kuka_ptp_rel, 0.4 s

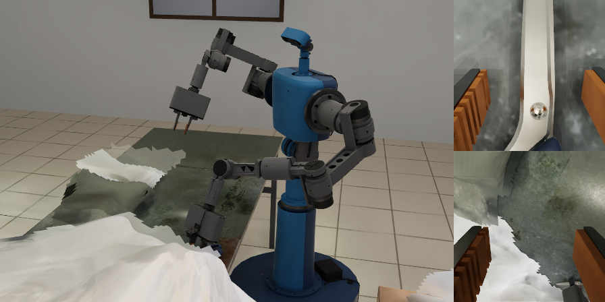R joints 24 86 -73 -88 -81 -7, 467 -87 307, 42 15 -90, -89 24 -38, 36. L joints 17 66 -71 -53 72 -78, 543 330 16, 38 17 -91, 39 -92 -1, 40. Camera 947 1737 904, -32 -88 -34, -94 34 0

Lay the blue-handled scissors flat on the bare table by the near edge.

R: GRIP(35.2)
L: PTP_REL {A1 0.00, A2 -0.05, A3 -0.25, A4 0.00, A5 0.01, A6 -0.04}
L: GRIP(0.0)
